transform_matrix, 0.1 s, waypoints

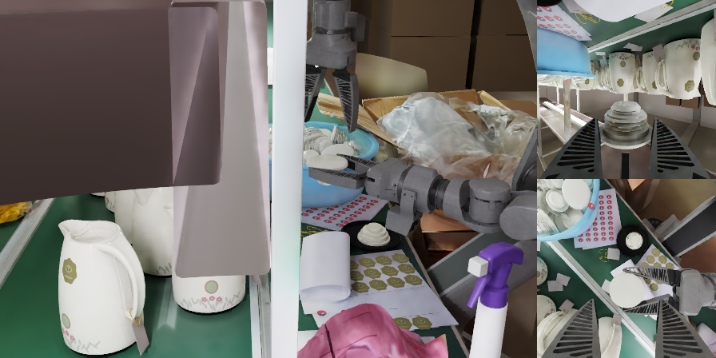R 392 -43 317, 0 0 -100, -74 67 0, 97. L 389 -41 222, 74 -67 -2, 67 74 0, 87. Camera 577 1222 714, -5 -92 -38, -100 5 0
right matrix: -0.668 -0.744 -0.004 0.392 -0.744 0.668 0.001 -0.043 0.002 0.003 -1.000 0.317; gripper: 0.097
left matrix: -0.012 0.669 0.743 0.389 0.010 0.743 -0.669 -0.041 -1.000 0.000 -0.016 0.222; gripper: 0.087

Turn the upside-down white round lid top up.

right matrix: -0.663 -0.749 -0.002 0.392 -0.749 0.663 -0.003 -0.043 0.003 0.000 -1.000 0.317; gripper: 0.099
left matrix: -0.012 0.674 0.738 0.389 0.000 0.738 -0.674 -0.042 -1.000 -0.008 -0.009 0.226; gripper: 0.054
